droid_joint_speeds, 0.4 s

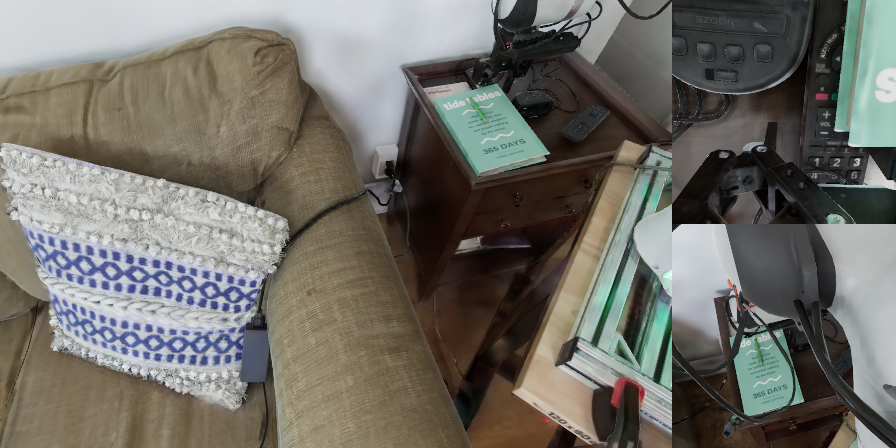R joints -36 40 -2 -123 1 163 -1, 419 -341 20, -2 -2 -100, 61 79 -2, 68. Camera 245 542 593, 35 -45 -82, -79 -61 0

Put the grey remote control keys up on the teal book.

[0.01, 0.00, -0.01, 0.00, 0.04, 0.00, -0.02, 0.22]
